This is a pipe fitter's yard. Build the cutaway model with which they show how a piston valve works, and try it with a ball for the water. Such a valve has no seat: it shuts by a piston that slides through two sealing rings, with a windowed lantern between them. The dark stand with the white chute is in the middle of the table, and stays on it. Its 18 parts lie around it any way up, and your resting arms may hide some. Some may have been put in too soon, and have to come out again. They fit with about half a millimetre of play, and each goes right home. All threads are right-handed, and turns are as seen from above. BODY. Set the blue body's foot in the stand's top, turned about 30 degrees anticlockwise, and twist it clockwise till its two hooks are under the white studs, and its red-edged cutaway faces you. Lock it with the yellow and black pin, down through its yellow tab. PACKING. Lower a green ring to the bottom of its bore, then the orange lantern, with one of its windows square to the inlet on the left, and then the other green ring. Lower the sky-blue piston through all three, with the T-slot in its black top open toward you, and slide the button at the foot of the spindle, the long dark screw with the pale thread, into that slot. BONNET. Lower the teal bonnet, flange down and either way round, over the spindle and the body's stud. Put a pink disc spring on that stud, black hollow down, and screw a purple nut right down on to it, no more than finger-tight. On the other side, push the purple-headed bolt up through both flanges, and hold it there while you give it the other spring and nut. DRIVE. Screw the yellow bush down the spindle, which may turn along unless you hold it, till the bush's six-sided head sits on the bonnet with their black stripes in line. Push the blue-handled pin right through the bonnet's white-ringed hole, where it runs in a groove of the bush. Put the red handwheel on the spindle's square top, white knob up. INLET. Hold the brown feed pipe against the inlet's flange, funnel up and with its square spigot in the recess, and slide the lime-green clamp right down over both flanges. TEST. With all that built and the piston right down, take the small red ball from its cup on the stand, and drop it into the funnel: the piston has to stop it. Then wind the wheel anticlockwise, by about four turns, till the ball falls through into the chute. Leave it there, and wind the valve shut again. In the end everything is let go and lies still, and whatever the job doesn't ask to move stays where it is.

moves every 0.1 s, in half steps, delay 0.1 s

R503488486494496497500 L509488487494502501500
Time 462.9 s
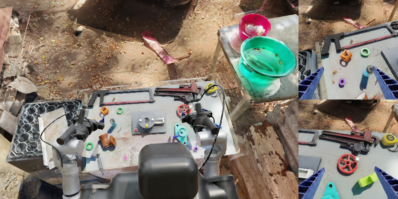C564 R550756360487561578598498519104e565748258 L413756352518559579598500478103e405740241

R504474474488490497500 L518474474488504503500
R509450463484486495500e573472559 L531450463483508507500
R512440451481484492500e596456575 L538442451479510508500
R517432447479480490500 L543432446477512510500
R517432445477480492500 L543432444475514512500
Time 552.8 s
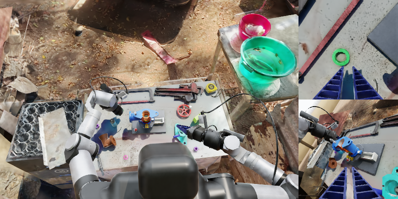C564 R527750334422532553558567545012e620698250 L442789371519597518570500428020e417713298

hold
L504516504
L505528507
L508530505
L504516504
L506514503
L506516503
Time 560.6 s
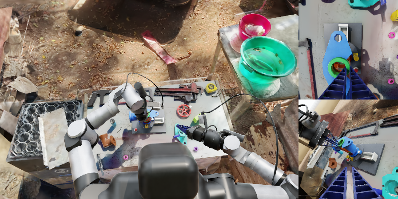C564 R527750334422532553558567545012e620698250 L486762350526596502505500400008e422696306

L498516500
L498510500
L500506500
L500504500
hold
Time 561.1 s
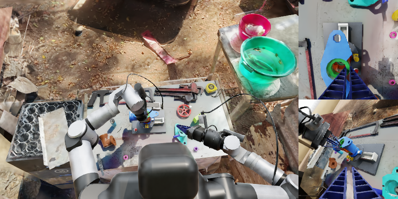C564 R527750334422532553558567545012e620698250 L486764350526596502505500400008e422697306

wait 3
L500502500498500500514
hold
hold
L500500498500500500492
L500500498500500500491
L498500500500500500494
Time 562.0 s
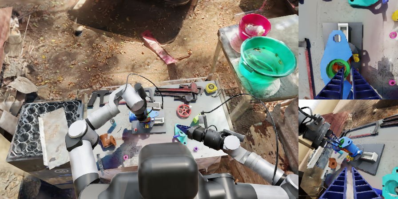C564 R527750334422532553558567545012e620698250 L486764350526596501505500400013e422697306

hold
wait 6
L500484500
L502466500
L504456502
L502456502
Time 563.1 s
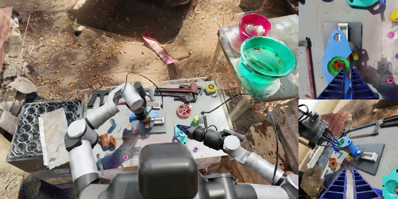C564 R527750334422532553558567545012e620698250 L486759350526596501505499400012e422695306

L500472500
L502488500
hold
hold
hold
L494486501498492502532
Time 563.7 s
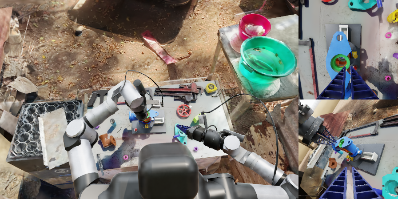C564 R527750334422532553558567545012e620698250 L486756350526596501505500400012e421693307

L484476501498482502532
L471462506498472502519
L464454503496466504500
L464446503495464506500
L464448503495464506500
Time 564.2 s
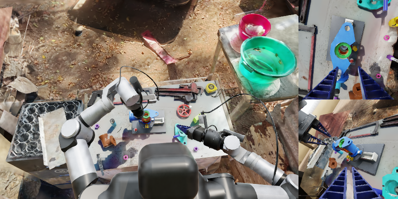C564 R527750334422532553558567545012e620698250 L478746350522597503531496405043e417688306

L460456502496464504500
L453464504496462504500e471458489
L447476503496462504500e469460487
L441486507497464506500
L438498503495464506500
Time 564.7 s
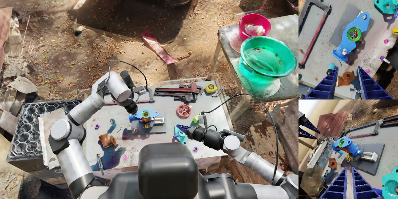C564 R527750334422532553558567545012e620698250 L466738351517598506562494422043e411680304

L436502500493462505500
L436504500493462505500
L436504500493462505500e472480481
L440514501493462505500e474480482
L443520505495462506500
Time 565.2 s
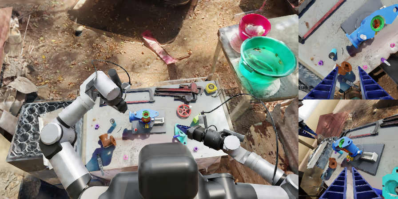C564 R527750334422532553558567545012e620698250 L450739351510599506585494448043e405678300

L456536502496462504500
L462548503496460504500
L466556501493460505500
L466558501493462505500
L470562499493462505500
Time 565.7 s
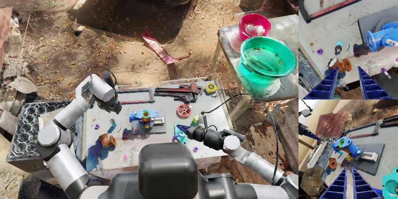C564 R527750334422532553558567545012e620698250 L440750351504600504598496482043e402680298

L470562499495462506500
L482538500498478502500
L484532501496482502500
L484536503498478502500
L482540500496478504500
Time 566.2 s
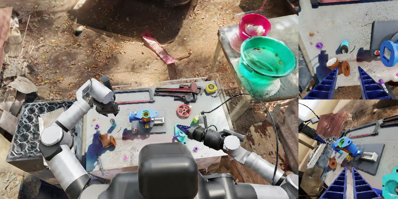C564 R527750334422532553558567545012e620698250 L435761352501600502600499506043e402684298

L488524499498486502500
L494520499500492502500
L494522499
L498522500
L498518500498498500500
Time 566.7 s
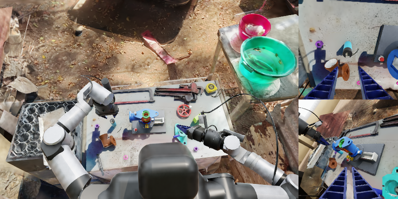C564 R527750334422532553558567545012e620698250 L433766351500600501599500513043e402687298

L498516500
L496516500
L498516500500498500500
L496516502
L498512502
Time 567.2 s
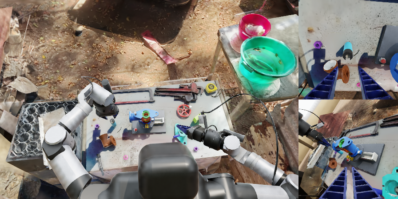C564 R527750334422532553558567545012e620698250 L433769351500600500599500515043e403688298

L498506500
hold
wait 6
L498518502
L498530504
L496534502498498500500
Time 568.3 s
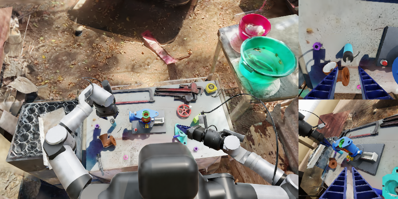C564 R527750334422532553558567545012e620698250 L433773352500600500599500515043e403690298

L498518502
L498514500
L500516500
L498518500
L500514500
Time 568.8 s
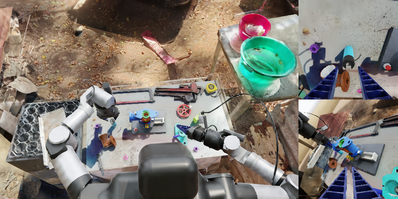C564 R527750334422532553558567545012e620698250 L432777352500600500599500515043e404692298

L500512500
L500512500
L498514502
L498510502
L498504500
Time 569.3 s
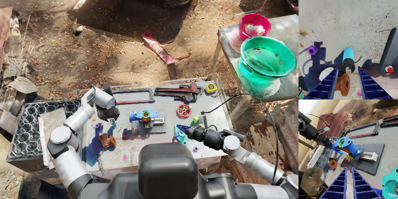C564 R527750334422532553558567545012e620698250 L432780352500600500599500515043e405694299

hold
hold
hold
L500500500500500500471
L500500500500500500471
L500500500500500500482
